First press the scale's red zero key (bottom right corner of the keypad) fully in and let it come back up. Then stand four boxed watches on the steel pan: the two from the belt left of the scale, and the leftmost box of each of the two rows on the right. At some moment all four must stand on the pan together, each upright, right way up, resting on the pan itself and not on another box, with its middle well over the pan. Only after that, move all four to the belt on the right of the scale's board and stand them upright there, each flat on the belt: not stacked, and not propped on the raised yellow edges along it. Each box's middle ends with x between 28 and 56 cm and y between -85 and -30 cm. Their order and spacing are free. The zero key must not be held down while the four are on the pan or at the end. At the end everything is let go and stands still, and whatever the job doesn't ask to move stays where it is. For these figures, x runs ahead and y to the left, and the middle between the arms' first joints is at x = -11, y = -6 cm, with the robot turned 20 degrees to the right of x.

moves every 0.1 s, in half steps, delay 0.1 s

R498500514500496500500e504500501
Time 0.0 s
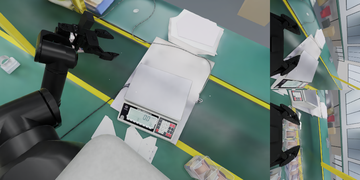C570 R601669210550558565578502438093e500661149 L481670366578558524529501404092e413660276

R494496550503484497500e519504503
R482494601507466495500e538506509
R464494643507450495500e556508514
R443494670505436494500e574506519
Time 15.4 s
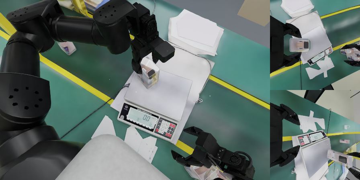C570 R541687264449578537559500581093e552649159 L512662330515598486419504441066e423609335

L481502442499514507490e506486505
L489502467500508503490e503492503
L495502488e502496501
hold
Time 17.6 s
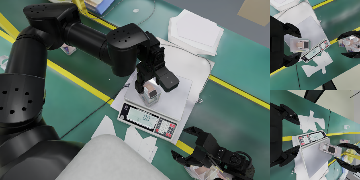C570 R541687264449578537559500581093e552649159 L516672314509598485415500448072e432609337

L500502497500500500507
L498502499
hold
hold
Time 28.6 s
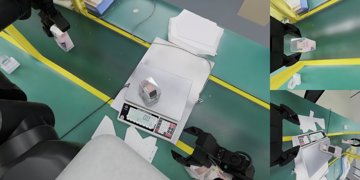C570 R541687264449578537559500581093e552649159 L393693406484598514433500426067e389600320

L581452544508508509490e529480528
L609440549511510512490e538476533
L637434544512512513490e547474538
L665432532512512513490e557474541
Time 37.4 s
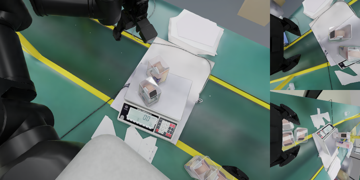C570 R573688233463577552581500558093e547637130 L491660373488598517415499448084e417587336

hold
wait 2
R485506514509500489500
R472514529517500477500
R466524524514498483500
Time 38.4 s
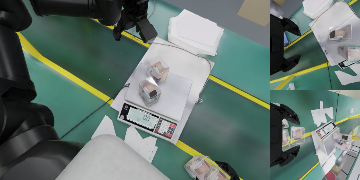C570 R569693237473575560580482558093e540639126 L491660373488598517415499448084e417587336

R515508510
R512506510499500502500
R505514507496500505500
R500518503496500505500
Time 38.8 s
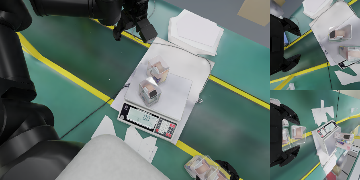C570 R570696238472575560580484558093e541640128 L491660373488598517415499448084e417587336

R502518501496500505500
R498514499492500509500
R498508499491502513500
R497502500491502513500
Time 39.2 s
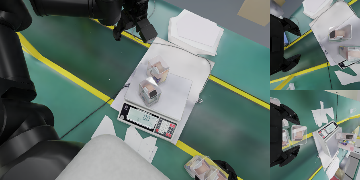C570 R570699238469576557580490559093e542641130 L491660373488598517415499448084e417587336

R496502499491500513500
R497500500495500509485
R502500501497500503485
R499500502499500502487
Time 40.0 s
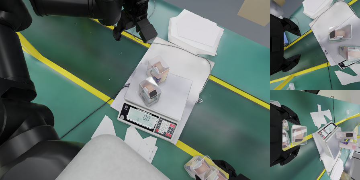C570 R569698238463577552582501558090e546642135 L491660373488598517415499448084e417587336

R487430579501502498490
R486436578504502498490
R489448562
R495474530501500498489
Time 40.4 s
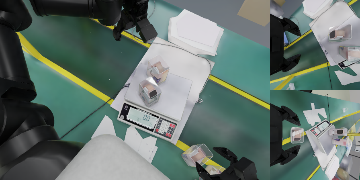C570 R567686251464576553583501556085e551644143 L491660373488598517415499448084e417587336

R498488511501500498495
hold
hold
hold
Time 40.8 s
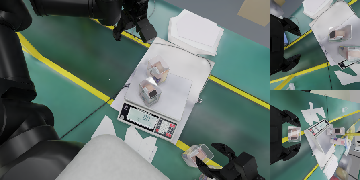C570 R567684254464576554583500556078e551645145 L491660373488598517415499448084e417587336

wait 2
R500500497500512500509
R500502497503526500509
R495502496503532500507
R495504493503534500500
R494500495503536500500
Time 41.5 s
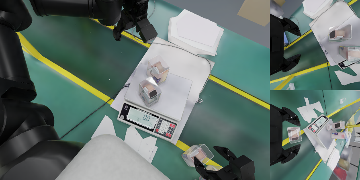C570 R567685253475576560592499539086e546647143 L491660373488598517415499448084e417587336

R495502493503536500500
R494500495504536501500
R494502495504536501500
R493502496503536500500
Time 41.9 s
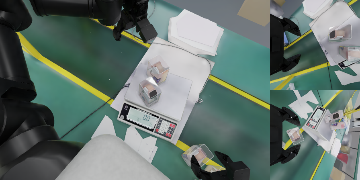C570 R567685252493575566599498512086e535653142 L491660373488598517415499448084e417587336

R494502495502536501500
R490500497504534501500
R491500498504534501500
R491504495503536503500
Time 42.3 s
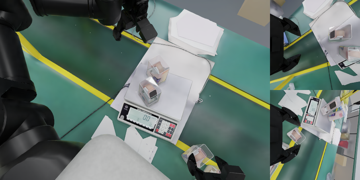C570 R568685250510574567599497489086e525658145 L491660373488598517415499448084e417587336

R493502496503536500500
R490502497503534500500
R489504498503534503500
R490504497503536503500
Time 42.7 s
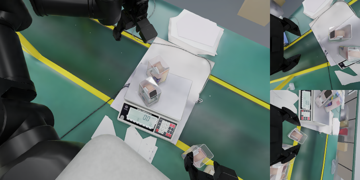C570 R568686248530573562591497460086e509662153 L491660373488598517415499448084e417587336

R486506498503536503500
R486506501503534503500
R491506498503534503500
R493502496504536501500
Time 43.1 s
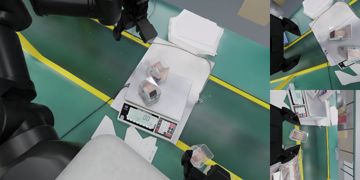C570 R567687248544572554578498438086e492662163 L491660373488598517415499448084e417587336

R503500484503542500500
R503498481503546500500
R501498477502550501500e490492475
R497504476502538504500e493494481
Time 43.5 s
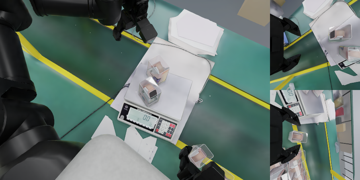C570 R567687248554570547566499425086e489661161 L491660373488598517415499448084e417587336

R496506480500524506500e493496486
R499510489497508503500
R501502498
hold
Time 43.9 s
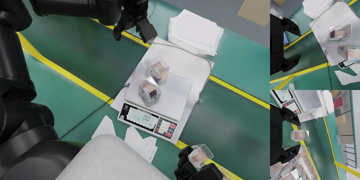C570 R566688246559571539555500416086e488661159 L491660373488598517415499448084e417587336

hold
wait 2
R513512506505498494500
R526524512508498488500
R517546504503498490500
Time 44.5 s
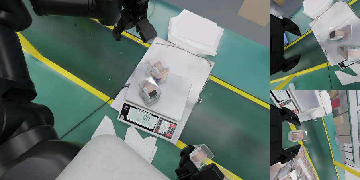C570 R568687247560568541555502416086e489661157 L491660373488598517415499448084e417587336

R508550507502498494500e544488440
R499552502e542490451
R500546497
R497524500500498500467
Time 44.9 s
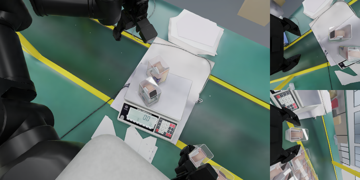C570 R572697248564564543555501416086e497658145 L491660373488598517415499448084e417587336

R498510499500498500467
R498502499500500500473e520498489
R498502499500500500488e526498488
R497484510498492499487
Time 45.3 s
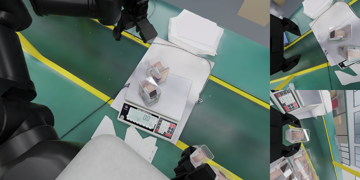C570 R571698248564564543555501417067e500658143 L491660373488598517415499448084e417587336

R496466520497484500487
R499452538503474500490
R506446548504468498490
R504450548503464497490
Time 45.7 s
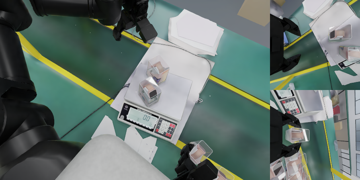C570 R569694253556566551567501426067e507659144 L491660373488598517415499448084e417587336

R505446552504464495490e589500516
R507448551501464496490
R505450552501464496490
R508448552503466497490
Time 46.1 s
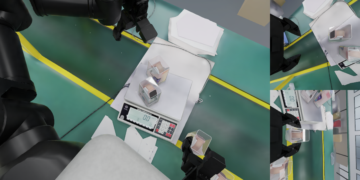C570 R567686263540565565585501447067e523659148 L491660373488598517415499448084e417587336

R505450549503464497490
R505450549501464496490e611460519
R504452548501464496490e613450518
R504454551501464496490
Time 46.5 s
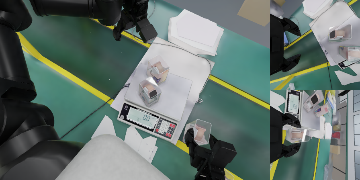C570 R566678272524565572595501468067e539655153 L491660373488598517415499448084e417587336

R504454551501464496490
R502456547500468497490
R504458541501472498490
R506474524501484498490e547456506
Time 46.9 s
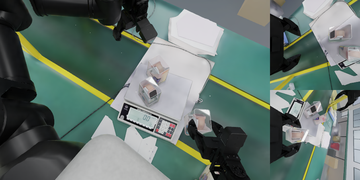C570 R564670283502565576600501496067e557645159 L491660373488598517415499448084e417587336

R510490506e525474495
R506500500
R503498500
R504496501
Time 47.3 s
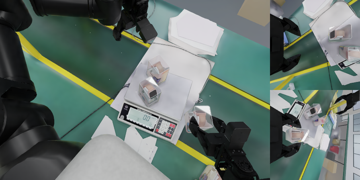C570 R565668285499565576600501501067e562641160 L491660373488598517415499448084e417587336

R504496498
hold
hold
hold
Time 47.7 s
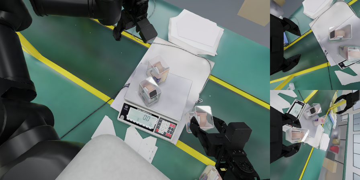C570 R565668284499564576600501501067e563640160 L491660373488598517415499448084e417587336

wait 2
R496500520500494500490
R490500539500488500490
R486500554500482500490
R484500558500480500490
R487500558498482499490
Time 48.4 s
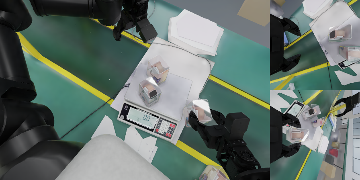C570 R563667292492564576600501510067e566638166 L491660373488598517415499448084e417587336

R484500558498482499490
R483500559500480500490
R486502559500480500490
R489504556498482499490
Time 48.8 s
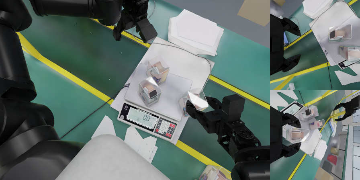C570 R561667303483564575598501522067e569634176 L491660373488598517415499448084e417587336

R486502556500482500490
R486500556500482500490
R489502556498482499490
R487502558498482499490
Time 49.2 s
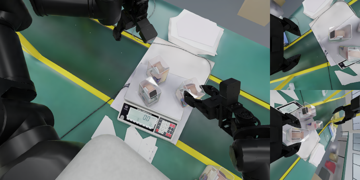C570 R558667315472564572593501536067e571629188 L491660373488598517415499448084e417587336

R487502558498482499490
R486506556500482500490
R487506555500482500490
R493524536498488499490
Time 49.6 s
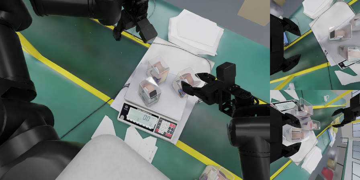C570 R555667327463564568588500548067e570624200 L491660373488598517415499448084e417587336

R497536521498494499490
R499530504497498500517
R496514499497500500517
R496504499499500502515
